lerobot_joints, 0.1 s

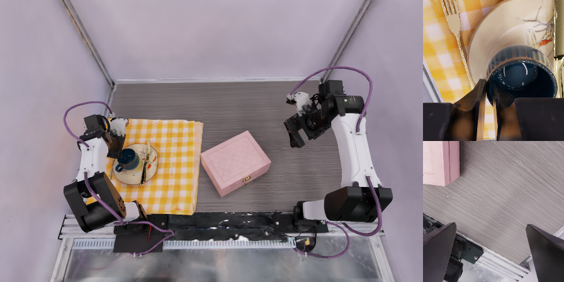R joints -4 78 86 -78 -16 -36, 256 -293 230, 32 25 -91, 58 -81 -2, 86. L joints 23 77 53 -40 8 34, 264 414 96, 44 3 -90, -18 -97 -13, 6. Camera -168 20 947, 50 1 -87, 0 -100 -1
{"right_j1.pos": -4.0, "right_j2.pos": 78.4, "right_j3.pos": 85.8, "right_j4.pos": -78.4, "right_j5.pos": -15.9, "right_j6.pos": -36.2, "right_grip.pos": 99, "left_j1.pos": 23.0, "left_j2.pos": 77.2, "left_j3.pos": 52.7, "left_j4.pos": -40.5, "left_j5.pos": 8.1, "left_j6.pos": 33.7, "left_grip.pos": 7}

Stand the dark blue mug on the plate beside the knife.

{"right_j1.pos": -4.0, "right_j2.pos": 78.4, "right_j3.pos": 85.8, "right_j4.pos": -78.4, "right_j5.pos": -15.9, "right_j6.pos": -36.2, "right_grip.pos": 100, "left_j1.pos": 24.2, "left_j2.pos": 79.4, "left_j3.pos": 49.4, "left_j4.pos": -33.6, "left_j5.pos": 8.7, "left_j6.pos": 35.0, "left_grip.pos": 0}
